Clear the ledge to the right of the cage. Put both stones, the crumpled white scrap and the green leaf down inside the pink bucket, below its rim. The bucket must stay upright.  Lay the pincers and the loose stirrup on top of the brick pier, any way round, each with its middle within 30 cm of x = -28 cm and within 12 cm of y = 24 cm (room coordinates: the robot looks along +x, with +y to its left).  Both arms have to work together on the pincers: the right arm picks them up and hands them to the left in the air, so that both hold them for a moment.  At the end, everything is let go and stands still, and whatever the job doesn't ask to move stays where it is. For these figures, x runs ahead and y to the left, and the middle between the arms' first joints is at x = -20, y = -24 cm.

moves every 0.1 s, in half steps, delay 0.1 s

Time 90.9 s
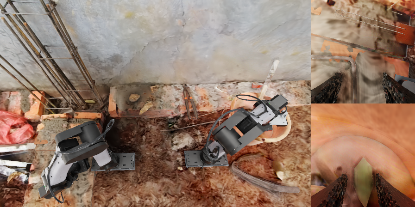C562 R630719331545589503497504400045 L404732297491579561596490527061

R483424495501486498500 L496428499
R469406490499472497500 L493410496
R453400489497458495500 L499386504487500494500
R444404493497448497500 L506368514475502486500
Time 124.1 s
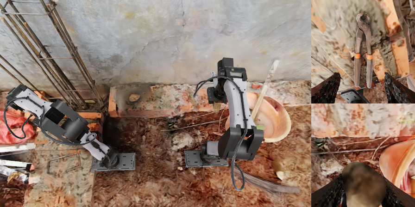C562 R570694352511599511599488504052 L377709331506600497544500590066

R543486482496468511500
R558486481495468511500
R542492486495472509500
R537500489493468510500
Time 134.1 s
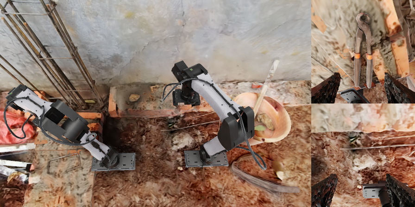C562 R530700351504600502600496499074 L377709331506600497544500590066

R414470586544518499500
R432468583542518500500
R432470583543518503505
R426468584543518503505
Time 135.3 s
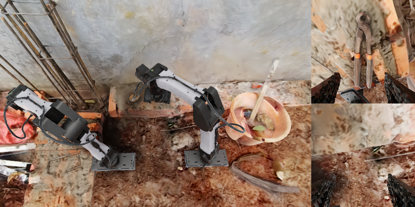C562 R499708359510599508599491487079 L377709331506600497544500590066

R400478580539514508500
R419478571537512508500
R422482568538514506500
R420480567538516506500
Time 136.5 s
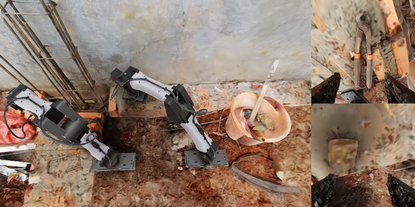C562 R472719368511598516597493476079 L377709331506600497544500590066

R471472545530508503500
R474472544530506503500
R471472547530506503500
R469472547530506503500
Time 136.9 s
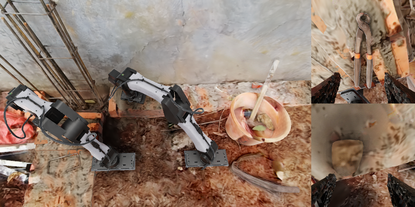C562 R470721369512598516596493474079 L377709331506600497544500590066

R473468546530506503500
R481466542529504503500
R484462539529504503500
R485460541529504503500
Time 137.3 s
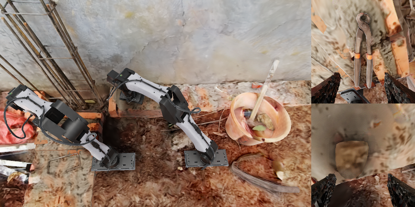C562 R469723370512598517596493472079 L377709331506600497544500590066

R485460541529504503500
R485460541529502503500
R487466536527502502500
R493478529521502500500
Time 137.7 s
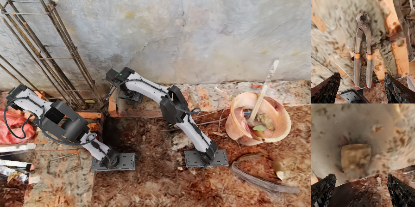C562 R467720372511597521596495472079 L377709331506600497544500590066

R497484524515502500500
R493486521512502502500
R495490515508500502500
R497498510
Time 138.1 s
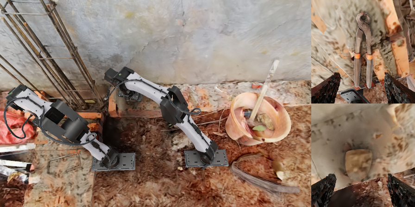C562 R467718374512595528596497471079 L377709331506600497544500590066

R499504504
hold
R500504500
R503504499
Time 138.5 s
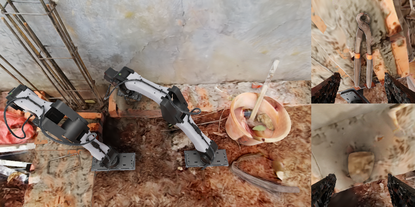C562 R466718375511595529596498471079 L377709331506600497544500590066

R503504499
R503504499
R503504499
R501504498
R501504496
R501504496
R501534503
R502562507
R503560505
R497558510
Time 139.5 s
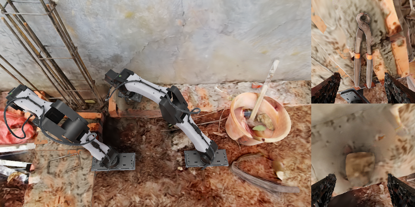C562 R467723375513595528596496471079 L377709331506600497544500590066

R493556517
R497552516
R500548515
R499530510
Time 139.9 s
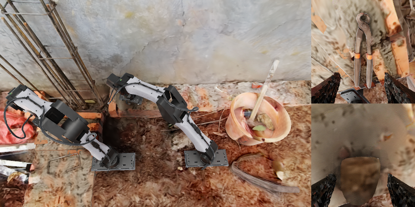C562 R467731376513595529596496471079 L377709331506600497544500590066

R498514508
R499508502499500502495
R502508501499500502495
R504508499497500501490
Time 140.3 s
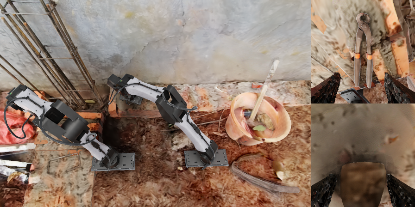C562 R466732377511595530596498471076 L377709331506600497544500590066

R504506499498500499490
R502500501499500502490
R500498500499500502490
R500500500499500502490
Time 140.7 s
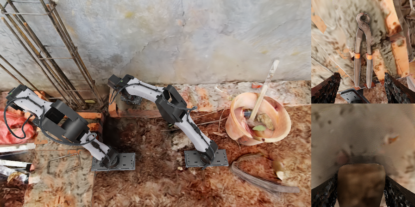C562 R467734377512595529596497471062 L377709331506600497544500590066

R498496499499500502490
R500496500499500502490
R503496499500500500490
R503496499500500500495
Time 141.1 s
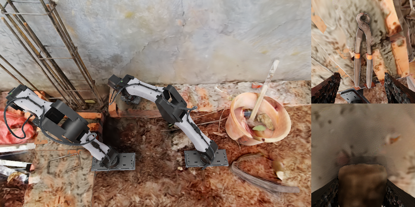C562 R467734377511595529596498471053 L377709331506600497544500590066

R503496499500500500495
R503496499500500500495
R503496499500500500505
R503486499
R503476499
R501452498
R503428499
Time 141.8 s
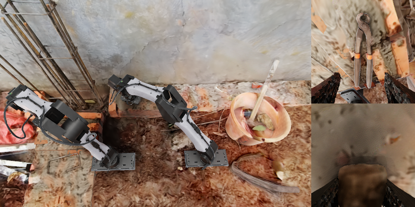C562 R467734377511595529596498471053 L377709331506600497544500590066

R511390493498500499500
R518362491499500502500
R521386488
R521412488
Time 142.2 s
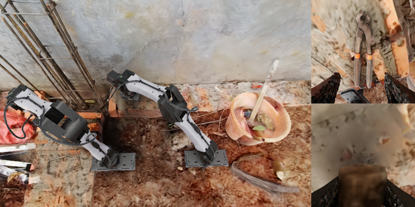C562 R467725377511596527596497471053 L377709331506600497544500590066

R514438490
R504452495
R501454498
R497452501505500504500
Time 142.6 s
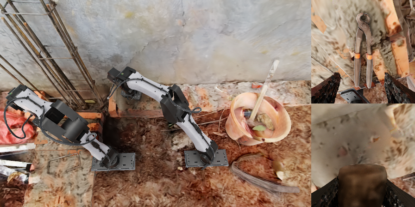C562 R470721375513596525596495471053 L377709331506600497544500590066

R497458501505500506500
R497466501505500504500
R500480500
R500494500
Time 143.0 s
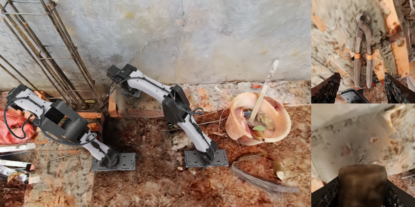C562 R469715376511596527596497471053 L377709331506600497544500590066

hold
R499506502
R499506502
R499506502
R499504502
R501506503
R501504504
R501504504
R501504503
R528496496
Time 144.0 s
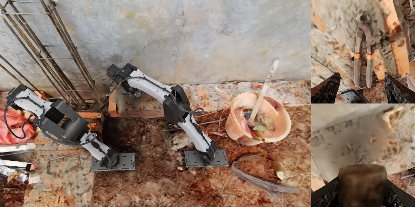C562 R469714376511596527596497471053 L377709331506600497544500590066

R555488490
R574478483
R578460493504500508500
R572454497507500511500
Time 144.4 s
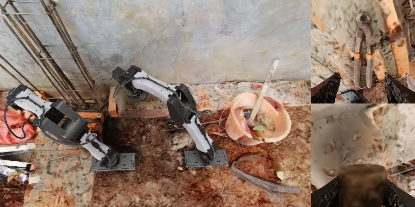C562 R479714372515596524595492470053 L377709331506600497544500590066

R573462494505498510500
R550480495502496507500
R551486491500496506500
R556488488500496506500
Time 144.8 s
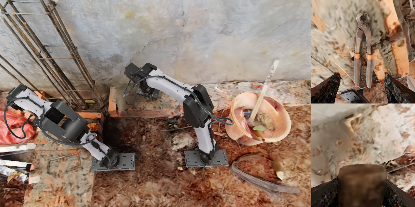C562 R492707370513595526595495469053 L377709331506600497544500590066

R571486480498496506500
R555484486500496508500
R550482486499496510500
R554488481498494508500
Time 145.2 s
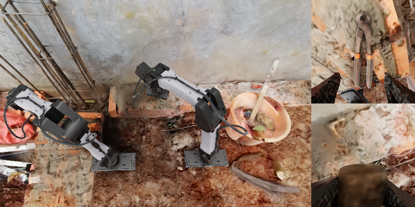C562 R503704368514595526595495468053 L377709331506600497544500590066

R567492475494494506500
R550492480496494507500
R551492478495494509500
R554494475493494508500
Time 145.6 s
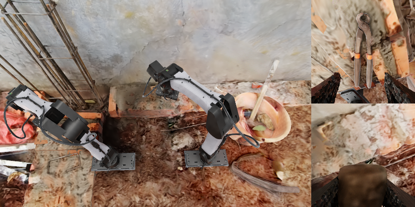C562 R514700366514595527595496468053 L377709331506600497544500590066

R568496469491494508500
R552496474494494506500
R553498471492492506500
R557500465488492505500
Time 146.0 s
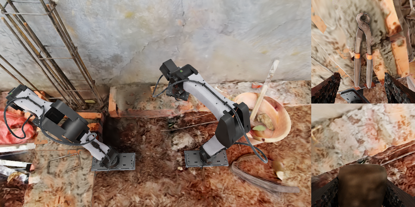C562 R525697363512595528595498467053 L377709331506600497544500590066

R573502460486494504500
R558502464488494505500
R554502460488492505500
R554504460487490507500
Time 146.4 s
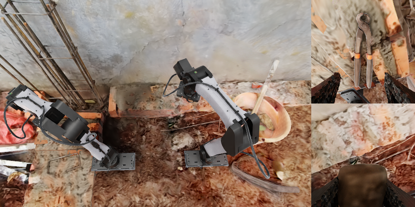C562 R537694360512596527594497466053 L377709331506600497544500590066

R568506458486490506500
R551506464487490507500
R547506462487488507500
R551508464487488508500
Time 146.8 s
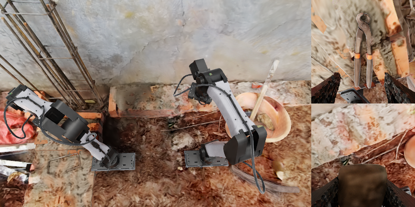C562 R549692356513596525594497465053 L377709331506600497544500590066

R563508459487490508500
R547508464489488509500
R540508464489484509500
R544508466488484511500
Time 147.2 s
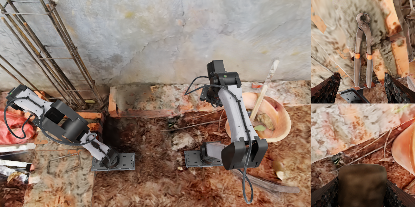C562 R561690352513597523593496464053 L377709331506600497544500590066

R557508465488486511500
R541508471490486512500
R537508474492484512500
R541504475494482513500
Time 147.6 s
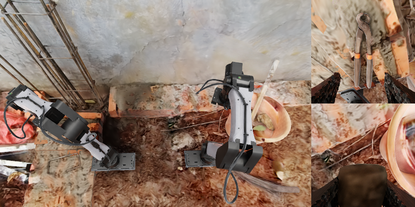C562 R573690346513598517593494463053 L377709331506600497544500590066

R556502476494486513500
R538500485496484511500
R539498489498482514500
R547502492498482514500
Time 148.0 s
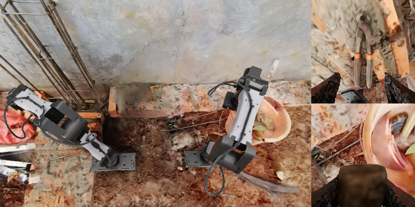C562 R584690340513598513593493464053 L377709331506600497544500590066

R560504488497486516500
R544504495500486513500
R543506497500484515500
R550508495500484515500
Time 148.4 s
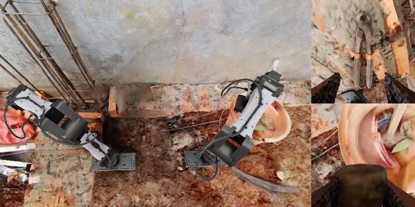C562 R595690335511599509593493464053 L377709331506600497544500590066

R564510489498488514500
R550512495500488513500
R547518496500486513500
R552524493498488514500
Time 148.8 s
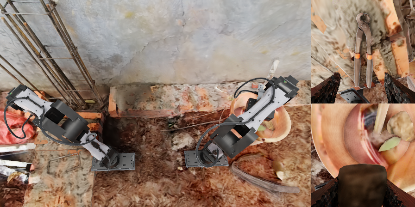C562 R605691331508600504594494465053 L377709331506600497544500590066

R568530490496492513500
R554528496496492511500
R545542497495492511500
R544558499491492508500
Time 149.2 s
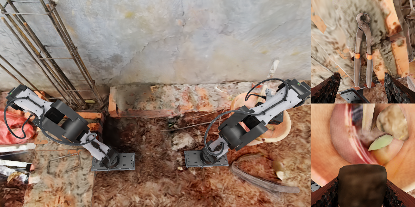C562 R613695327503600499594497467053 L377709331506600497544500590066

R552574495487494508500
R542562500492496506500
R524566503496496505500
R509566505
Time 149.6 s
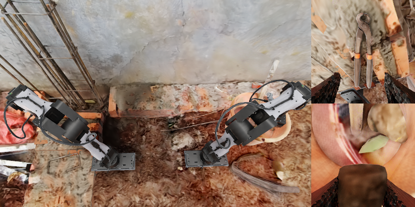C562 R620702326501600492595497469053 L377709331506600497544500590066

R503572505503498505500
R502566507505498506500
R505550510505500504500
R505546510505500504500
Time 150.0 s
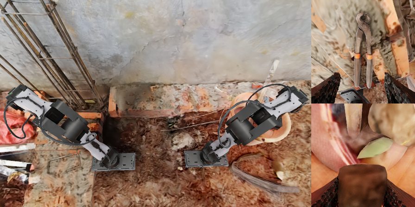C562 R620708325500600491595497469053 L377709331506600497544500590066

R503546509505500504500
R500548506505500506500
R498546506504500508500
R500544506504500508500
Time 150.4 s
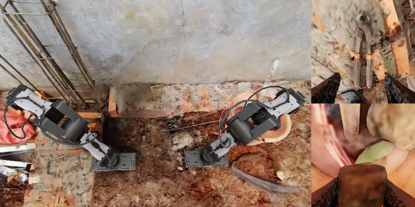C562 R620712325502600492595496469053 L377709331506600497544500590066

R498544506504500508500
R496546505504498508500
R496540505504498508500
R496532507504498508500
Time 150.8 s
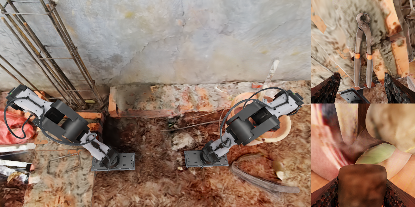C562 R621714325502600492595495469053 L377709331506600497544500590066

R496528507504500508500
R494528506501500509500
R494528506501500509518
R494528505501500509518
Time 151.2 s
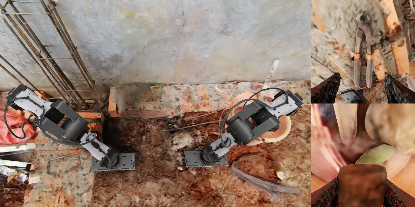C562 R621715326503600492595495470056 L377709331506600497544500590066

R492524504504500508512
R492516504504500508500
R494508505
R498504508
